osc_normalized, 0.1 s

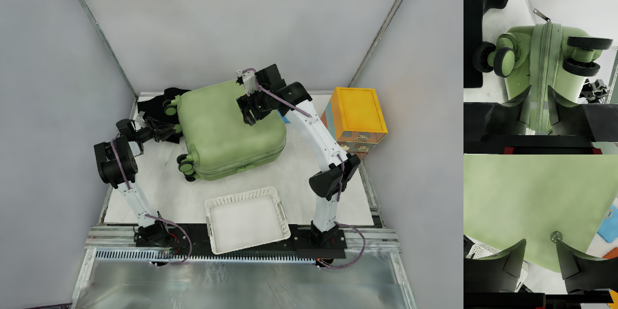R 385 -43 290, 48 47 -74, 70 -72 0, 57. L 453 304 123, 66 -74 -13, 10 -9 99, 28. Camera -161 2 956, 49 3 -87, 1 -100 -3

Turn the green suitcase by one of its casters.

[0.000, 0.023, -0.011, -0.006, 0.005, -0.004, -0.37, 0.051, 0.011, -0.001, -0.004, -0.015, -0.016, 0.35]
